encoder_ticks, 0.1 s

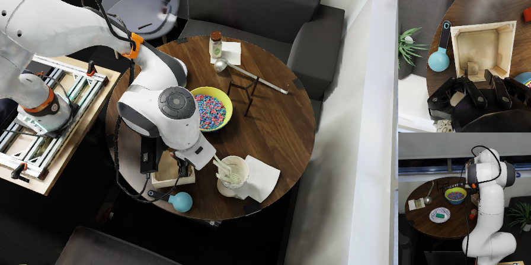R joints 3 14 -8 -110 2 125 -31, 606 -49 75, -1 0 -100, -41 91 1, 45. Camera 738 -277 817, -15 41 -90, 93 36 1
2085,2213,1952,792,2071,3474,1699,45

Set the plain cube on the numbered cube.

2085,2219,1952,764,2073,3512,1698,45
